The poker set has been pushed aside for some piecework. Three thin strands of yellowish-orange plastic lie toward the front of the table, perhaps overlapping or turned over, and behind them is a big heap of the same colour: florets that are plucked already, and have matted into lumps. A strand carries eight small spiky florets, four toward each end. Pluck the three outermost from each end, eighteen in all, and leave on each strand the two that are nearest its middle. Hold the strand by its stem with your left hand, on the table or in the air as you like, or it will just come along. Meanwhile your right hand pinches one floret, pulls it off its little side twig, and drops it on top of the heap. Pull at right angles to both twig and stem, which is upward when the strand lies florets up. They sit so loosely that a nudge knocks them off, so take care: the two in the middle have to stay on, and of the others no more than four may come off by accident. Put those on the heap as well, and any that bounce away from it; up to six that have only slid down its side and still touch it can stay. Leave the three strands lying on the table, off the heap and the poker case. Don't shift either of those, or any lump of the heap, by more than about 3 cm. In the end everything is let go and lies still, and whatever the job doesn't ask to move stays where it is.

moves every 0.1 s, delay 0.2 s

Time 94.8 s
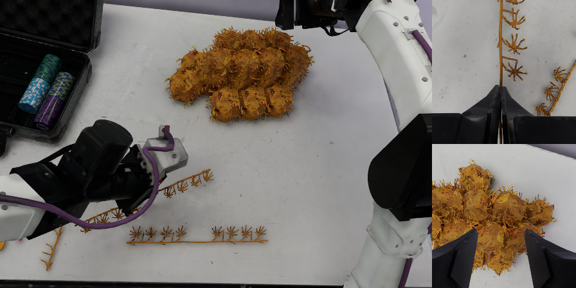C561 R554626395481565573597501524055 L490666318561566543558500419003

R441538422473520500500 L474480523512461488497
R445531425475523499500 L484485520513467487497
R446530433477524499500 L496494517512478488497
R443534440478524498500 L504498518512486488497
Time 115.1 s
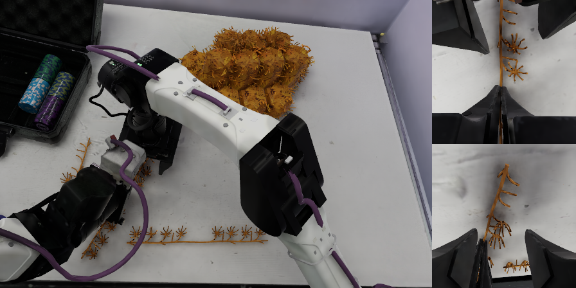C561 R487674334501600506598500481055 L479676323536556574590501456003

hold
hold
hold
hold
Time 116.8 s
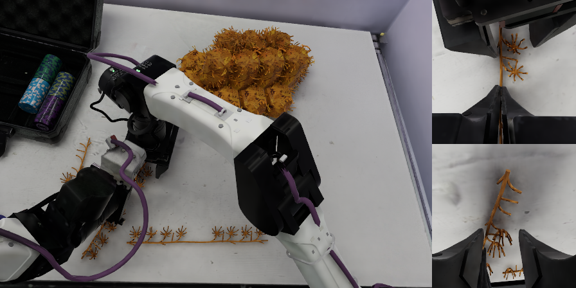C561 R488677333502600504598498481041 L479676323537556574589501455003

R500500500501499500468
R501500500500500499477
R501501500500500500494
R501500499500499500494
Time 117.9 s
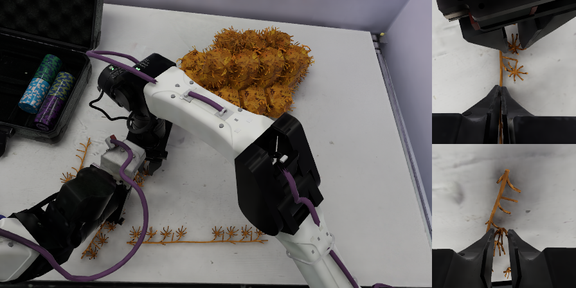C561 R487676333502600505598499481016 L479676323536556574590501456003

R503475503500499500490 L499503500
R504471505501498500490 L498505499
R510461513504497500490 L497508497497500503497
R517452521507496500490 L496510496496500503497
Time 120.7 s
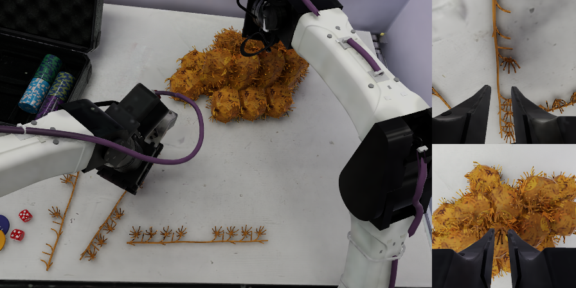C561 R539634396507564577600499492016 L480671322508598518589501454026

R502500500500500500534 L493500491487499506500
L497494497494499502500
L499491502
L501492505
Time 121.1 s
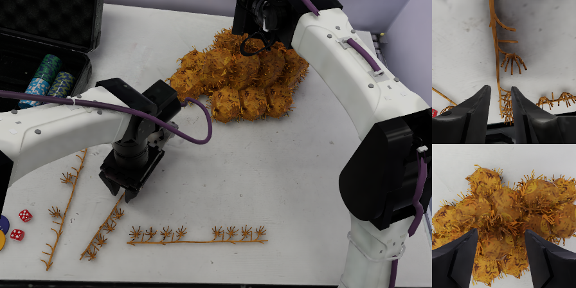C561 R539634396507563577600499492055 L477675318497600498589502455026

L502493508502499497500
L503493509502500497500
L503493508502500497500
L503495506
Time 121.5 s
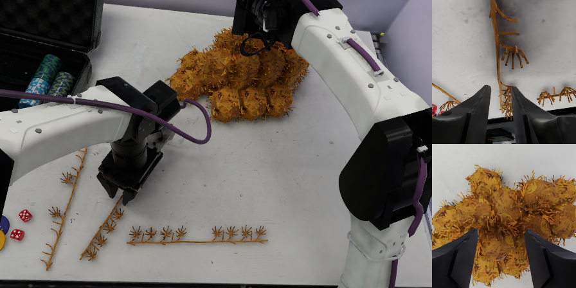C561 R539634396507563577600499492055 L476675318497600497589502455026

L502497502
hold
hold
L499504499501500500500
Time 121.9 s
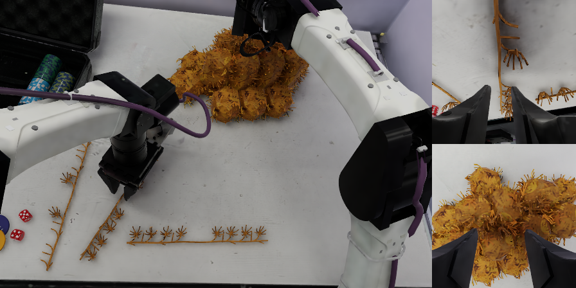C561 R539634396507563577600499492055 L477674319498600498590501456026

L497510498502500499500
L497514497
L496517497
L498513499
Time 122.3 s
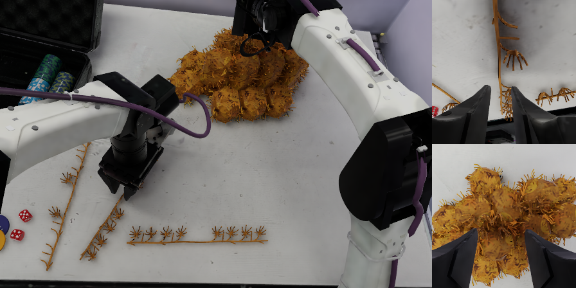C561 R539634396507563577600499492055 L477675319498600498589500455026

L500511502
L500511501502500500500
L499510499
L498510498
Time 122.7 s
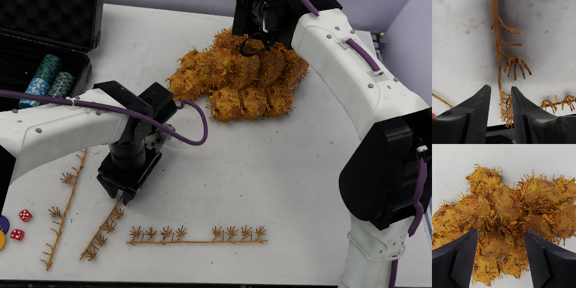C561 R539634396507563577600499492055 L476678318499600498589500455026

L497509498
L497509497
L497508497
L497508497
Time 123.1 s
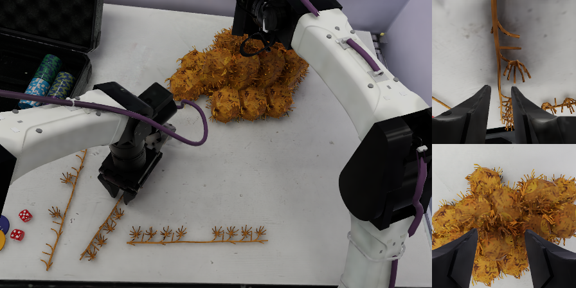C561 R539634396507563577600499492055 L477678319499600499589500455026

L497507497
L499504499
L500503500
hold
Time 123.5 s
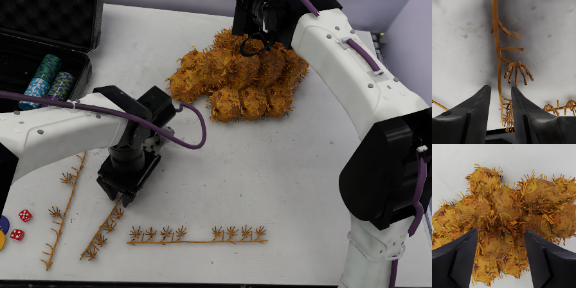C561 R539634396507563577600499492055 L476680318499600498589500455026

hold
hold
L500501500500499500473
L500500500500499500473
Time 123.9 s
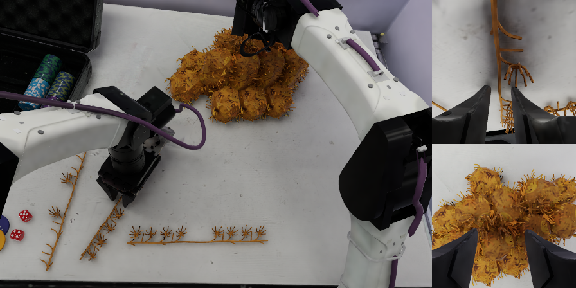C561 R539634396507563577600499492055 L476680318499600499589500455026

L499500500500500500482
hold
hold
hold
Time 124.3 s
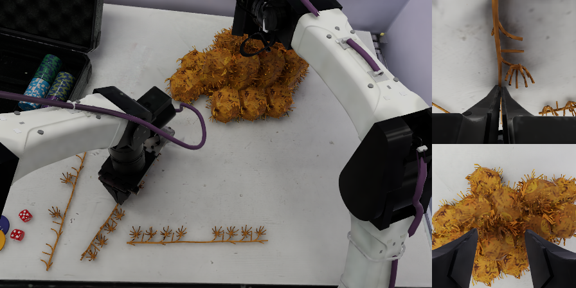C561 R539634396507564577600499492055 L476680318500600498589500455003

L500494501
L500487502501500500497
L500482501
L499478501
L499471500
L501464501500500499497
L503457502
L504454503
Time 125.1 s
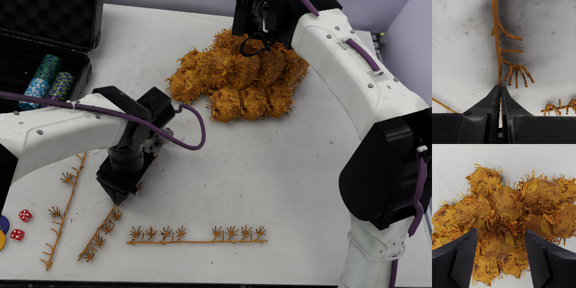C561 R539634396507564577600499492055 L475679317497600498589501455003

L503457501501497498497
L502459498500494499497
L503462502500484499497
L505464507500475498497
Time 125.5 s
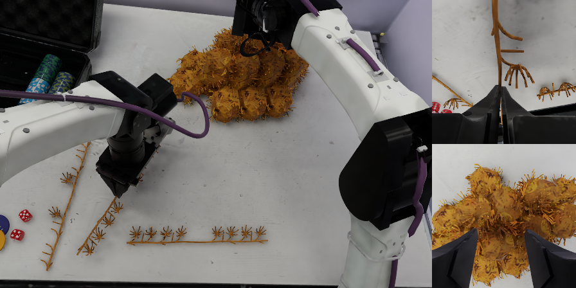C561 R539634396507564577600499492055 L476670318498600499590501456003

R502486495 L506469515501465498497
R503473489502500501500 L505476520501457498497
R504458481505499502500 L504484522499452499497
R503442475510498504500 L504492523497451500497
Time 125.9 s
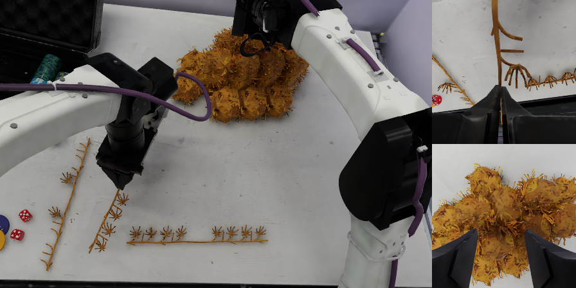C561 R539635395507565576600498492055 L478663322500600501598500479003

R491466460509491503500 L504497523496450500497
R479497449505485501500 L505497523497450499497
R463531438501478499500 L505497524498451499497
R451544437500473499500 L506498525499452498497
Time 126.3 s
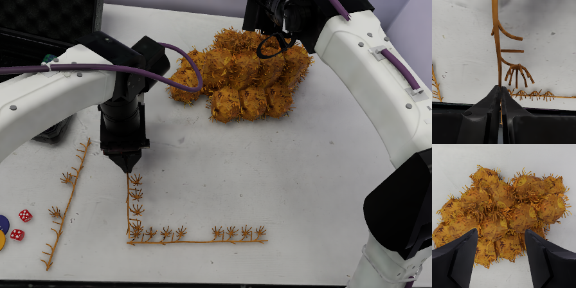C561 R541622383503559581600501496055 L479664329499600500597501523003

R447543436502471500500 L505503523500459498497
R448533437504472501500 L504508519500465498497
R448523439507472503500 L503513514500476498497
R446521439507472504500 L503520510500485498497
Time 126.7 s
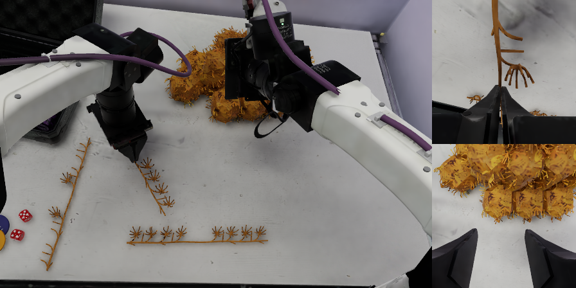C561 R528641358484566574597499523055 L480665335499600499581501558003

R446526439506473504500 L500526505499491499497
R446532437505473503500 L499528502498494500497
R451536442504474503500 L499525502498496499497
R456537446504476503500 L499520503499497499497
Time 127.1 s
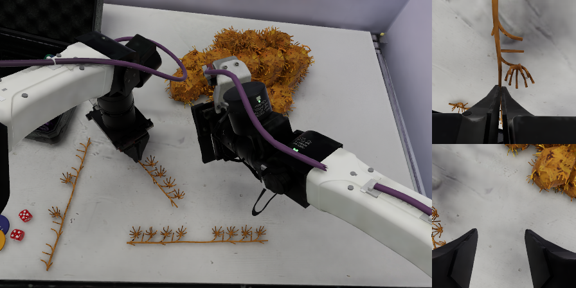C561 R515651335463564567587499549055 L481672336499600499575501566003

R468534464503481503500 L499515502499497499497
R476531478503486503500 L499511502499497499497
R483524494503492503500 L499507502499497499497
R486524502502495501500 L499504502499497499497
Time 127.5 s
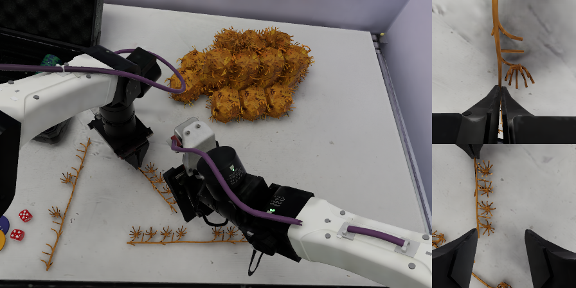C561 R506663318449564557574500567055 L481677336499600499574501567003

R488520503501497500500 L499502502499497499497
R490517503 L498501501498497500497
R492512502 L498501500498497500497
R494510500 L498501500498498500497
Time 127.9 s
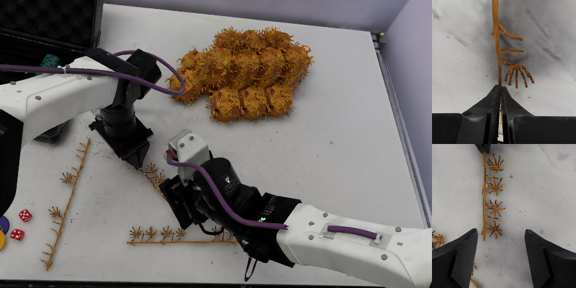C561 R505668319448563557574500568055 L481678336499600500574501567003

R494508500 L498501500
R494508500
R495509499
R496509499499498498500 L501497499
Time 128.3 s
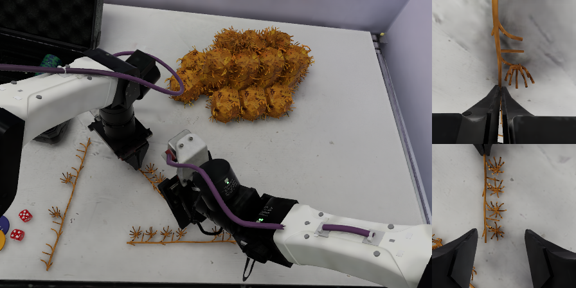C561 R504669319447562558573500568055 L480679336499600499573502568003

R497508499 L502497499
R497504499 L502497500
R497499500 L502497501
R497497501 L502497502
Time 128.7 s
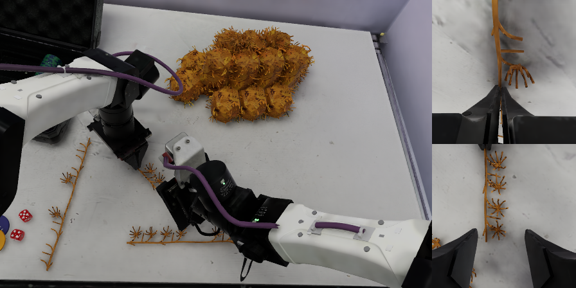C561 R504672319447564556572499569055 L480679336499600498573502569003

R498497502 L502498502
R499497502
R499497502
R499497502
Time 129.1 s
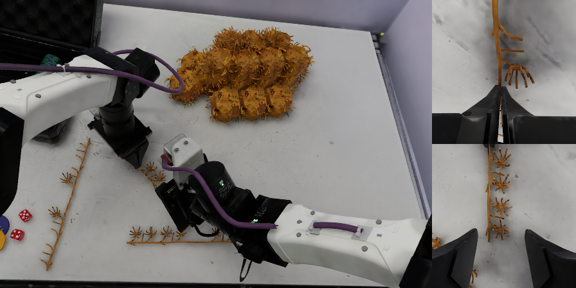C561 R503672319447564556572499569055 L480678337499600499573501569003

R499497502
R499497502
R499497502
R499498502
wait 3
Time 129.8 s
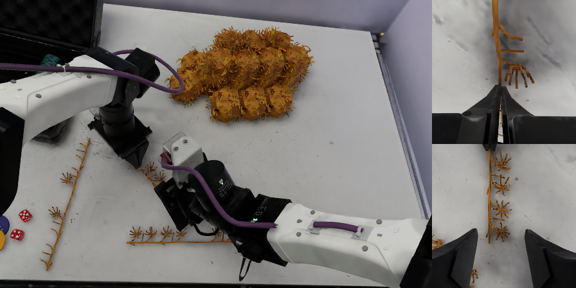C561 R503671319447563556572499569055 L480678337499600499573501569003

hold
R499502502
R497504503501500501500
R497507502
R498509501500500500500
R500508500
R502508500
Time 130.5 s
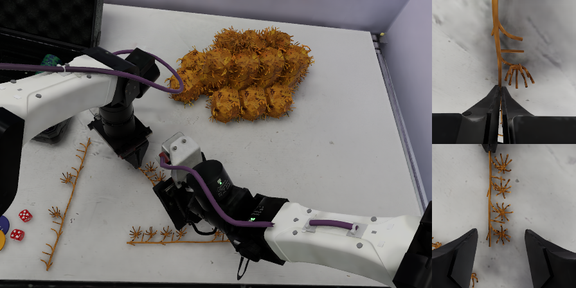C561 R502672320446563556572499569055 L480678337499600499573501569003

R502506499500500500485
R502505499500500500485
R503505498500500499489
R503506497
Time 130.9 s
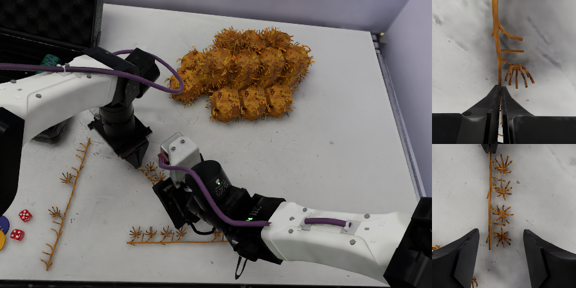C561 R501672320446563556572500569041 L480678337499600499573501569003

R504506497
R504506498
R504506498
R504506497499500499469
R503504498499500499469
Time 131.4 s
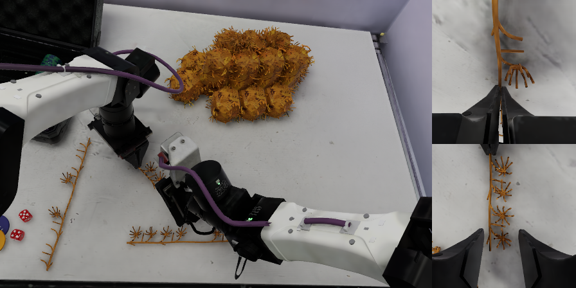C561 R502673320446563556572499569041 L480678337499600499573501569003

R502501499499500500477
R501500499500500500493
R500500499500500500493
R500500499500500500493
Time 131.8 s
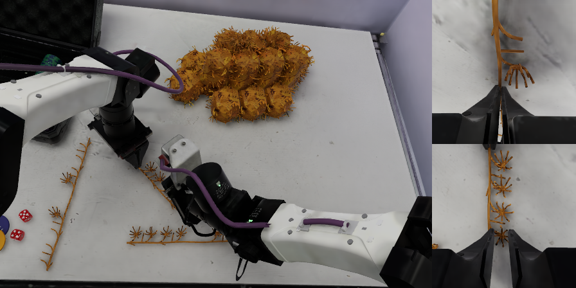C561 R502674319446563556572499569017 L480678337499600499573501569003

R501498500
R502496499499500499490
R502492498
R503489498
R504482496498500498490
R505476494
R504462498498498498490 L498500501
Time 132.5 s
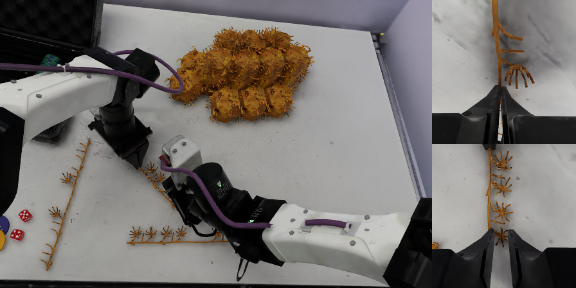C561 R503673319447564556572499570017 L481678336501600498573501569003

R503450505 L496501503
R508434524500499500490 L493501505502499503497
R513420541502500502490 L492505505503499504497
R523416560504502504490 L492508504502499503497
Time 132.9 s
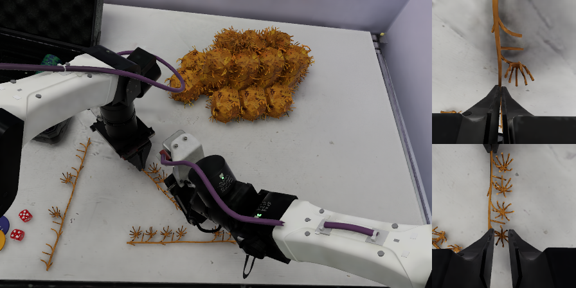C561 R504665319448568552570500571017 L482676335503600496573501568003

R531428566503502502490 L497506501
R537448566500501499490 L499504498
R538461567498501497490 L500502498
R537471569496500497490 L501501498
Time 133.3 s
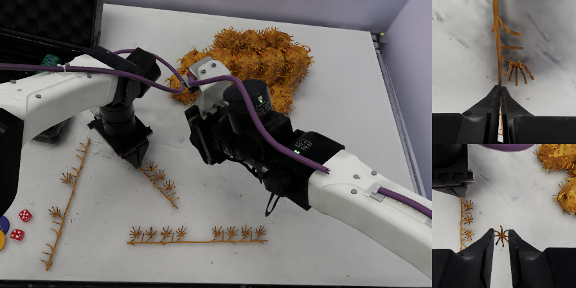C561 R513639343449559562577499564017 L480678337498600499573502568003

R538475570496500498490 L501500498
R538478572497500499490 L501499498
R539480572498500499490 L502499498
R538489570498501500490 L502499498
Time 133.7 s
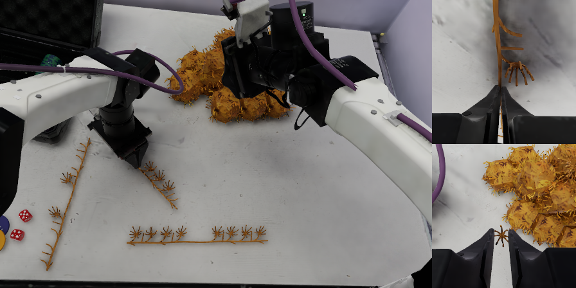C561 R526630369454561565581498559017 L480679337498600499573502569003

R537496567497501500490 L502499498
R532508556496501500490 L502499498
R527516546495501500490 L502499498
R517518526495500500490 L502499498
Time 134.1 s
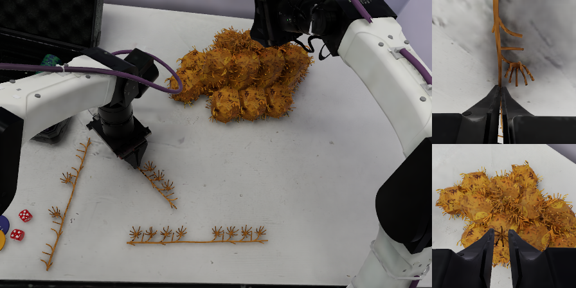C561 R539629394458561567584498555017 L480679337499600499573502569003

R509514513496500501490 L502499498
R503502501497499501539 L502499498
R499491498499498501539 L501499498
R500474494502498502533 L501499498
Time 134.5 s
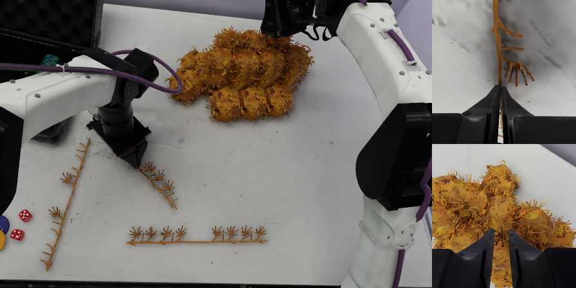C561 R544637401460565565585500553021 L480679337499600499573502569003

R501462491504498502500
R504451483507499502500
R507436475512500503500
R497446460513499504500
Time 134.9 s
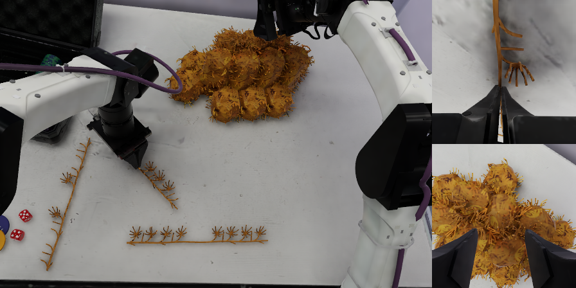C561 R544636400459566563585501553055 L480679337499600499573501569003

R487465448512498504500
R475490439510497505500
R467509437508497505500
R457520433507497505500
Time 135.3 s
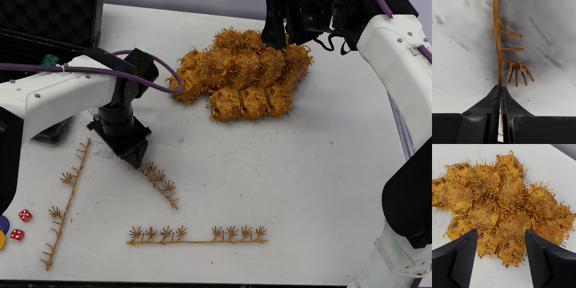C561 R545629386458562566584499554055 L480679337500600498573501569003

R454519433508498505500
R449513437510499506500
R444510441511500507500
R439510445511500509500
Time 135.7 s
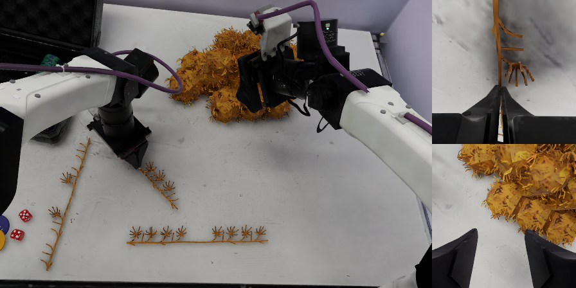C561 R531645357453564561579500561055 L480679337500600498573501569003

R436512447510500510500
R437516449509499510500
R439518452508499510500
R454521465507500509500
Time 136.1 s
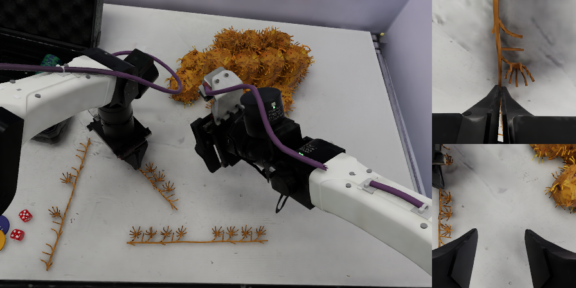C561 R513654337446561559574499568055 L480679336500600498573502569003

R467528477505501507500
R482528496503504505500
R489522507502506504500
R491511512503505505500
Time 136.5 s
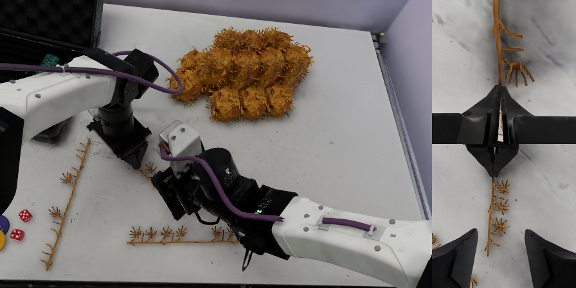C561 R500668322441558556568498573055 L480679336500600498573502569003

R491505510503504505500
R493500506502503505500
R495497505501503504500
R496495503501503503500
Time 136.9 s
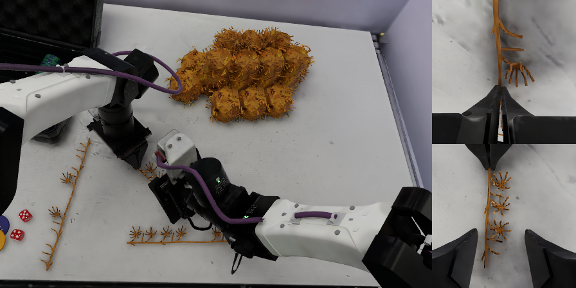C561 R498673324442557558570498572055 L480679336500600498573502569003

R497496503501503503500
R497496503501503503500
R497496502501502503500
R498497501
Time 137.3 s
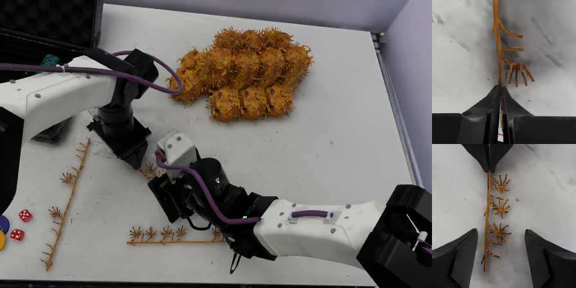C561 R498673324442556559570498571055 L480679336500600498572502569003

hold
hold
hold
hold
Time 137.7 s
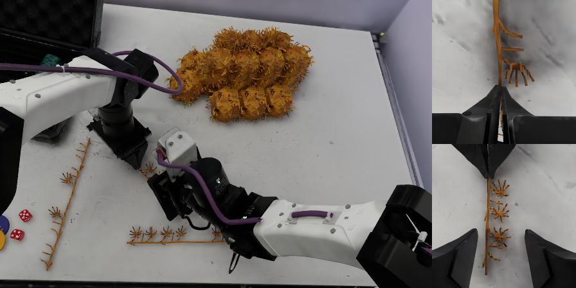C561 R498672325442555560572499570055 L480679336500600498572502569003

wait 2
R500503499
R499505499
R499505499
R499503499
R500499500
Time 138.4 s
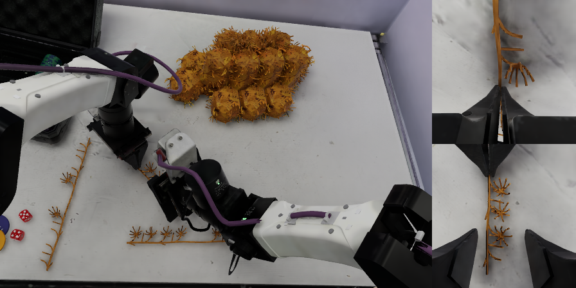C561 R498673324442555560571499570055 L480679336500600498572502569003

R500498501
R500498501500500500485
R500498501500500500485
R500498501500500500489
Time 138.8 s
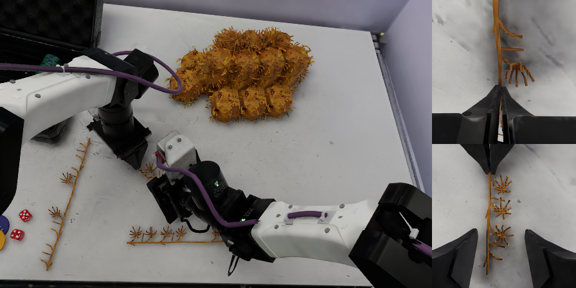C561 R497674324442555560571499570052 L480679336500600498572502569003

R500498501
R500498501
R500498501
R500498501500500500469
R500498501500500500469
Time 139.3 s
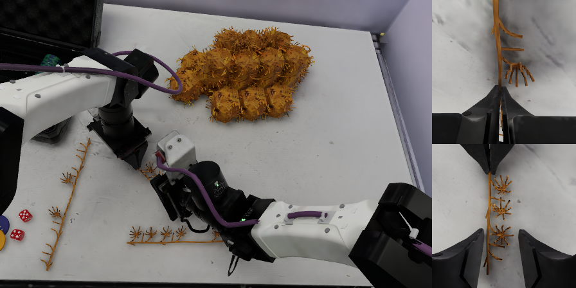C561 R497674324442555560571499570041 L480679336500600498572502569003

R500498501500500500478
R499498500500500500493
R499498500500500500493
R499498500500500500492
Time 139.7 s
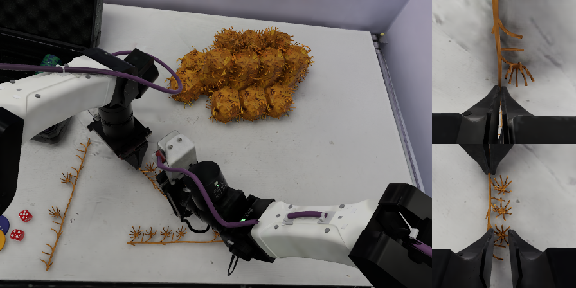C561 R498674324442555560572499570018 L480679337500600498572501569003

R499496500
R500494499
R500491499499500499490
R501487499
R502482497 L499500502
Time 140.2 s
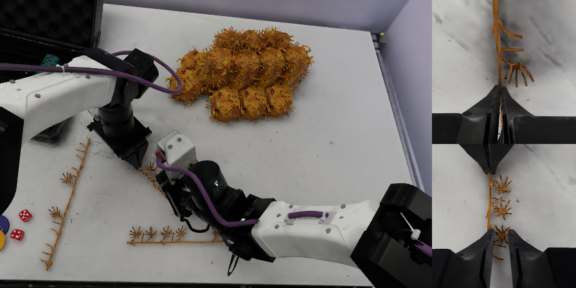C561 R498673324443556560572499570018 L480678336501600498572501569003

R503478494499499499490 L498502502
R505465498499498499490 L496504502
R507454502499498499490 L494505503501500504497
R517439518 L492508505501500505497
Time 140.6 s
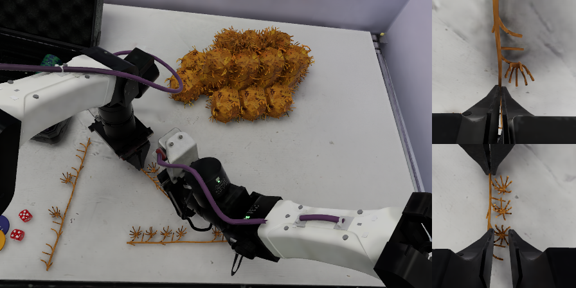C561 R499670323444558558571499570018 L482677335503600497572500569003

R528428532500500501490 L491513506501499505497
R543430548500502499490 L496512503
R550441552498502497490 L500510502
R552456554496501495490 L502506501
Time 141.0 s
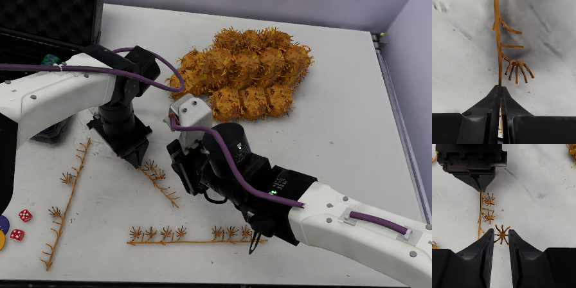C561 R504649330443555561573501568018 L480676336499600499573502569003

R551463557495500495490 L503503500
R548473564495500495490 L503502500
R546484569494500495490 L503501500
R544496572493500495490 L503500499
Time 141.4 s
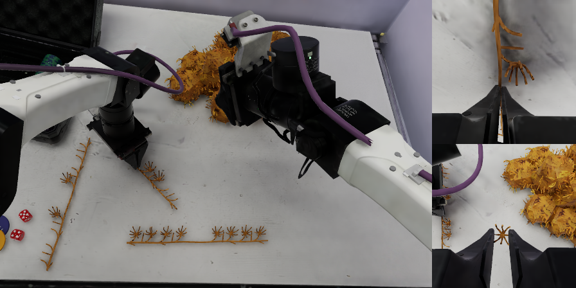C561 R523625355450553568580499559018 L480678336498600499572503569003

R542502575493501495490 L502499499
R539512575494501496490 L502499499
R537521574493502496490 L502499499
R532534562493501497490 L502499499
